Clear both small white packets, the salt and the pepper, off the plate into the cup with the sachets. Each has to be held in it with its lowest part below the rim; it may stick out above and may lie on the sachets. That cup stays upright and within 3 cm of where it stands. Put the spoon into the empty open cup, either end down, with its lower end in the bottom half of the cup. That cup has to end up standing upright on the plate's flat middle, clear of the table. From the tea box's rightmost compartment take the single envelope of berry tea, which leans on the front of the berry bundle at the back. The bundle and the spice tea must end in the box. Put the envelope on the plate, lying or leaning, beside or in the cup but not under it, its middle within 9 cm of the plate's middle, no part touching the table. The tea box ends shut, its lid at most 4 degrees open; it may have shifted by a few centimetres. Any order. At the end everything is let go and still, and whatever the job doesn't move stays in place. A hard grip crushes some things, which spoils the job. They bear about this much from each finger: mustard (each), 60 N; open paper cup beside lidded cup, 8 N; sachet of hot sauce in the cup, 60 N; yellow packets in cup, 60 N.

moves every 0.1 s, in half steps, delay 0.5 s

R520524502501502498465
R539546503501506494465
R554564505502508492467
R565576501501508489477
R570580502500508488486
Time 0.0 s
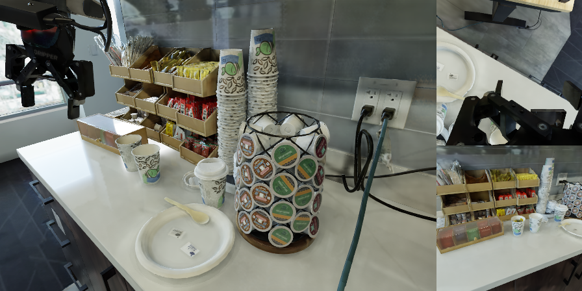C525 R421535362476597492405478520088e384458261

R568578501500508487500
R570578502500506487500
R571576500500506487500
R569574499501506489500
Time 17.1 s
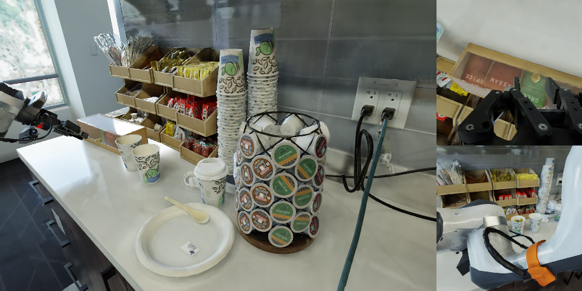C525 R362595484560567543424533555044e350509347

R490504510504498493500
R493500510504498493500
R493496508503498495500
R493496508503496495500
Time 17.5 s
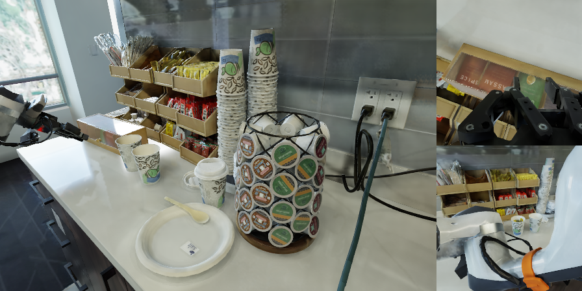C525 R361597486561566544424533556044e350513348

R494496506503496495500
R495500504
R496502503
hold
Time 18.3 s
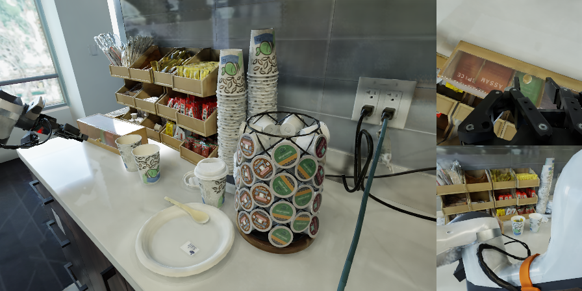C525 R360597487563563546425535556044e349516348

hold
hold
hold
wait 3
R516510513499502502490
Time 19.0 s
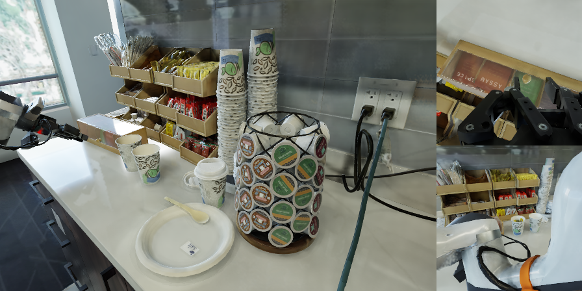C525 R360597487563563546425535556044e348516348

R531518523499504502490
R537524532499506502492
R531526531
R520528527
R510528519
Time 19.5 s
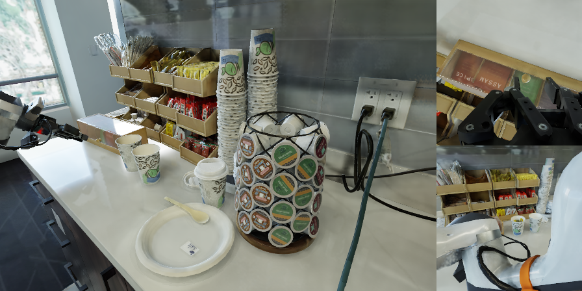C525 R360597487563563546424535555042e349517349

R504526514
R504524509494502503500
R503522506494502503500
R504520505493502505500
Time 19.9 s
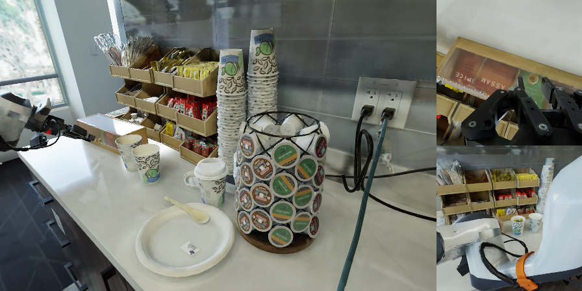C525 R367600492564561546426534558034e351521351

R504520505493502505500
R504518505493502505500
R501516503491500504500
R496514498491500504500
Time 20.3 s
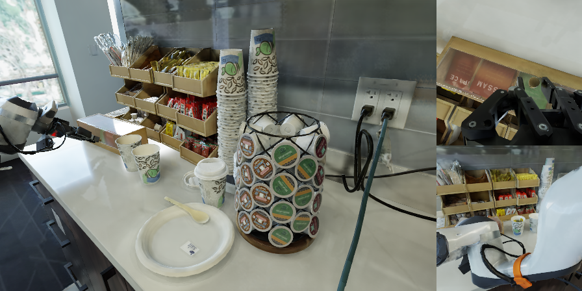C525 R368602494565560547426534558034e353525353

R493512496491500504500
R494510494491502504500
R494508494491502504500
R495508493491502504500
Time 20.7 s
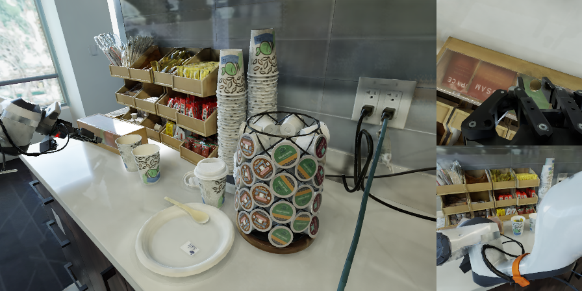C525 R370604495565560547426534559034e354527354

R496506495494500503500
R497504496
hold
hold
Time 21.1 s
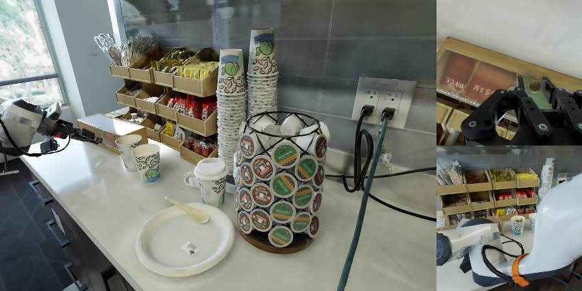C525 R370604495565560547426534558034e354529354

R500500500500500500466
R500500500500500500466
R500500500500500500468
R500500500500500500478
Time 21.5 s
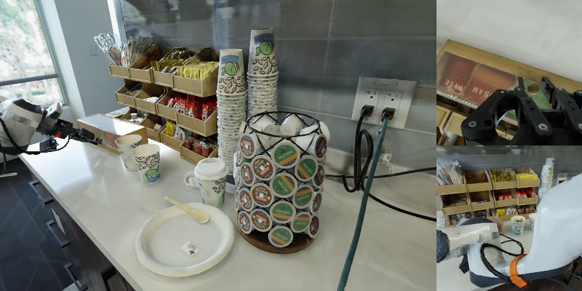C525 R369605495564563545426534557034e355529354

R502500501500500500484
R500500500500500500484
R500500500500500500484
hold
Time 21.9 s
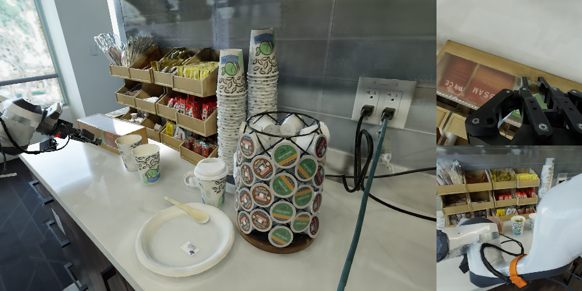C525 R369605495564563545426534557016e355529354

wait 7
R499494497501498498490
R497488496503496499490
R495472493506488497490
R492458489510482494490
R490436485513476493490
R489418478517474493490
R492400473522472494490
R497388469524472497490
R504384468527474501490
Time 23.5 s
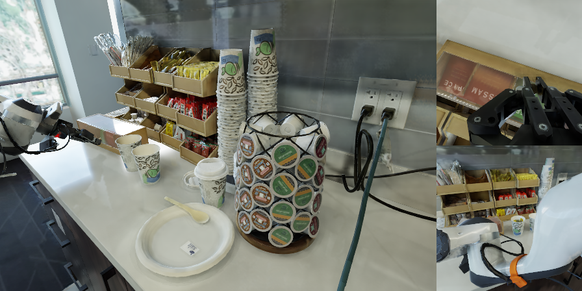C525 R369605496562562547424534555016e354527353

R507384465528474504490
R513388473530476507490
R515392476533476511490
R521400486534480514490
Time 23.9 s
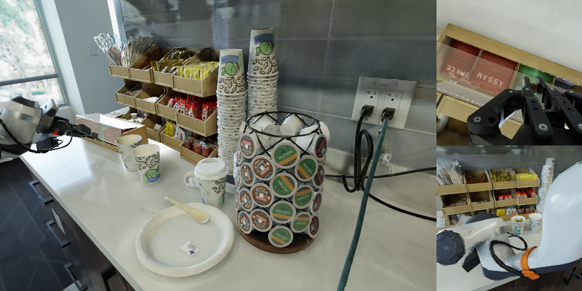C525 R366595497557555562418533547016e351517350

R527404496537484516490
R534412509537488516490
R536420522540490515490
R536432531532494517490
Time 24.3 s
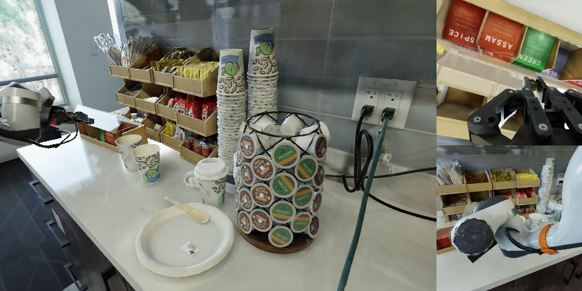C525 R366579498547543577412525539016e346508345

R532440542524496518490
R533462541507500520490
R521462532496498520490
R529468527484500525490
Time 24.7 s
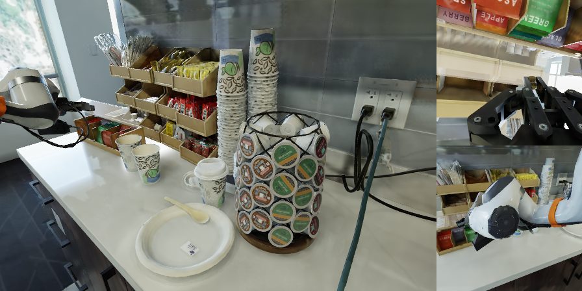C525 R370566500538532587407511536015e342510343

R522462519481500526490
R525468516475500530490
R519468508478498527490
R521474511476498528490
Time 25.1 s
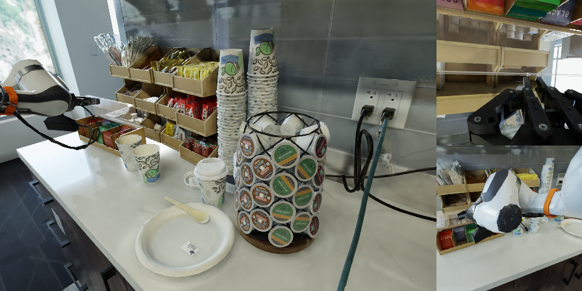C525 R374562506536526590407503536015e344515345

R515476506479498523490
R517480511475498525490
R517484514475498525490
R514486517475498525490
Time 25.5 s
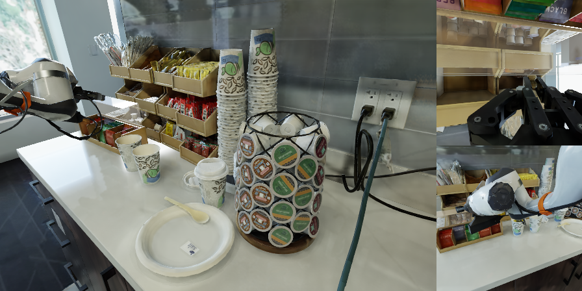C525 R378560510533539586407497537015e360506349

R506488510483498518490
R500492512485498515490
R495494513489498512490
R493494517489498512490
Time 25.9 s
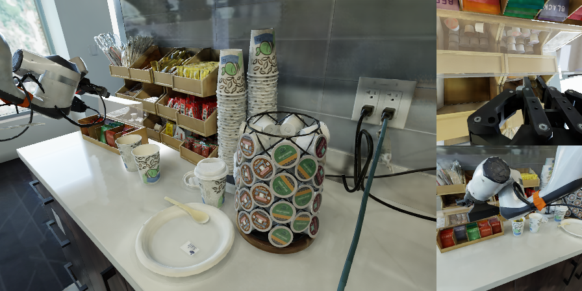C525 R382559513528553580408491538015e374503351

R494496519489498512490
R495496522489498512490
R495496522491498513490
R491496520494496511490
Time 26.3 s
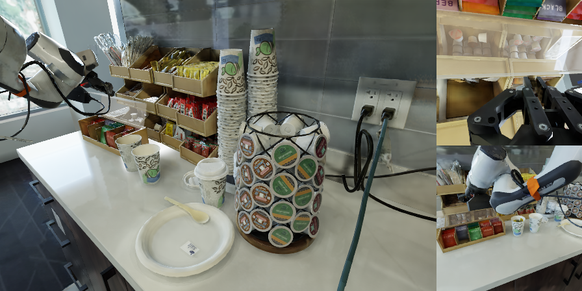C525 R386558514523563574409487540015e382505352

R487496516499498506490
R483496514
R483496511
R482496508
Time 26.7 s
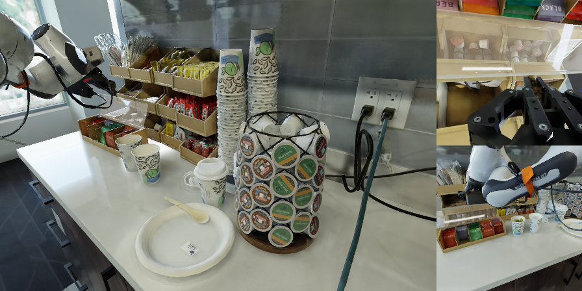C525 R387558516519570569410484541015e384509354

R480496507
R481496506
R482496504
R486496501
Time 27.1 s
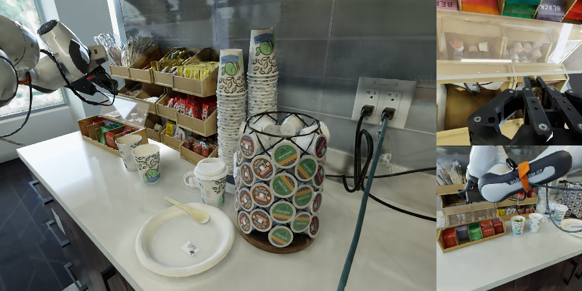C525 R388558517517572567411483541015e385513356

R491496500
R497496501
R503496499
R504496500
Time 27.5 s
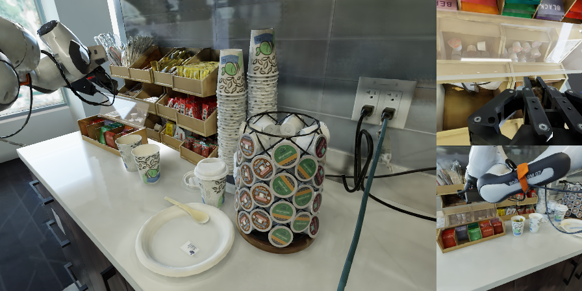C525 R387558518517571568410482541015e385514356

R504496500
R502498501500500500515
R499500502500500500515
R499490497500500500515
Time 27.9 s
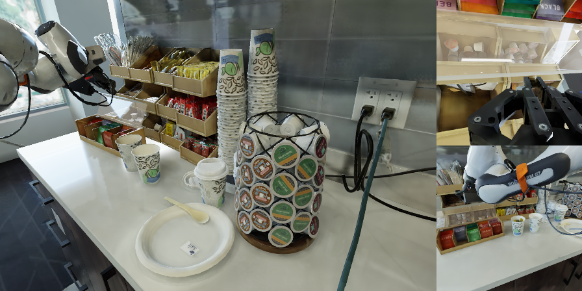C525 R385558518516571568410482540015e384514356

R499486493498500499508
R496476477
R494462460
R492484443489490487500
R492516427481482476500
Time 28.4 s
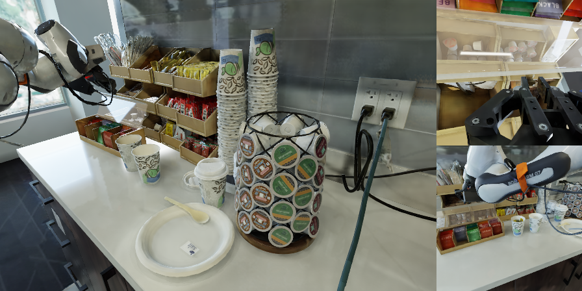C525 R385556518516570569410481540030e384514356

R493546417475474466500
R496560411475470459500
R498564408474468456500
R499564406475466454500
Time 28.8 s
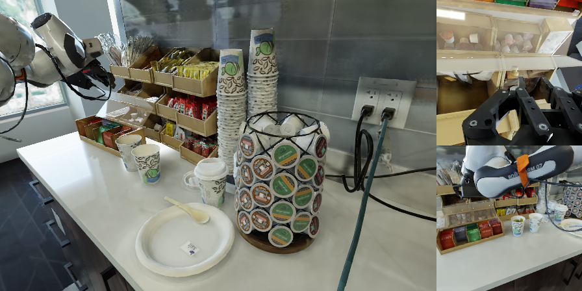C525 R384549518515569571410480538030e384510355

R500560404473466453500
R501558402473464453500
R499554402475464454500
R501554402475464454500
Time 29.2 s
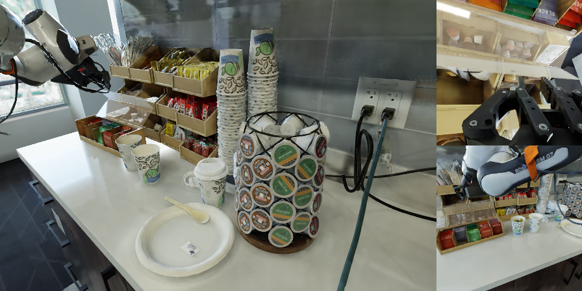C525 R381553510517572567403499525030e384500350

R500552404475464454500
R500552404475464454500
R499552406475464454500
R501552407475464454500
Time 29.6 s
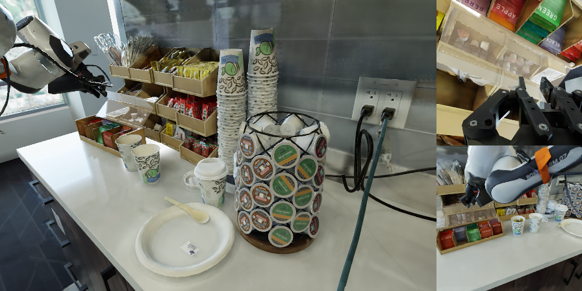C525 R379559502520575563402517510030e383494347

R503554411475466454500
R505556412476466453500
R509562421476466453500
R511564426476466453500
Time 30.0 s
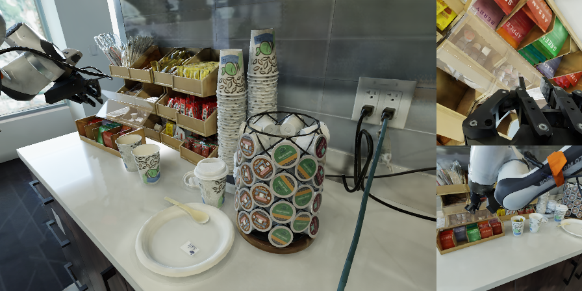C525 R377565494524577560407536491030e382489343

R515572440475466454500
R516576450476464453500
R520584463476464453500
R520594477477464454500
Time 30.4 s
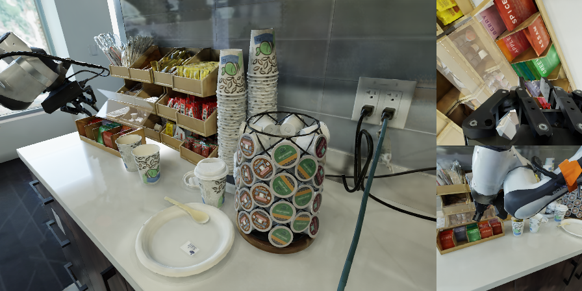C525 R375572486529577557419551472030e380487341

R528598495480472462500
R533596511483478468500
R538568527490486476500
R540544540495490484500
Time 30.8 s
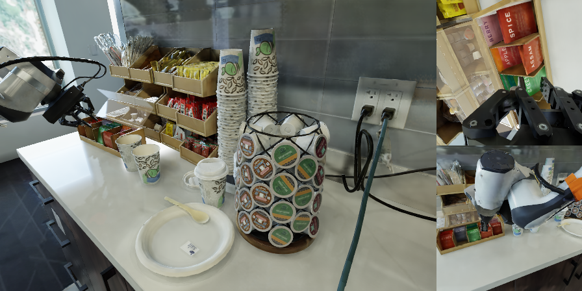C525 R376581481534576555436562454030e379487342

R540524544498492487500
R541516545499494490500
R538516539498496492500
R534518534497498494500
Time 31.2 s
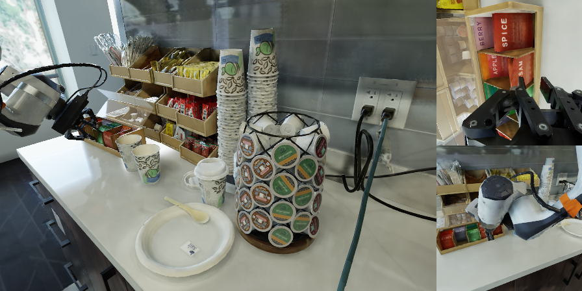C525 R379593481538576553450565443030e378492345

R521482520496496495500
R513444509496496498500
R514408503501492498500
R521388495507488499500
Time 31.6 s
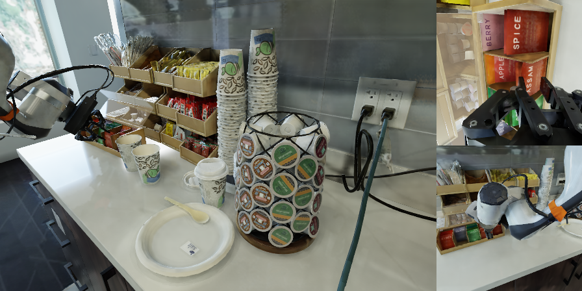C525 R384594488540574554453567443030e379498349

R528380490511484501500
R531384485514480503500
R534394480514478503500
R534400480514476503500
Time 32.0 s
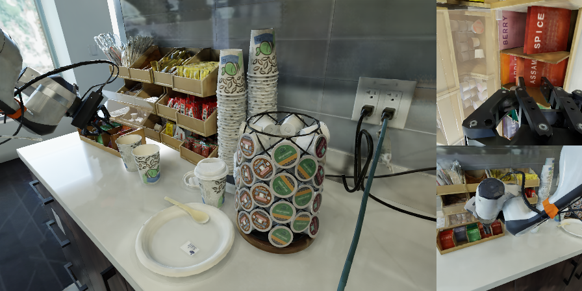C525 R386587493539572557455569443030e381498349

R531434485509480500500
R526466489503486499500
R516496491496490498500
R507512495496492500500
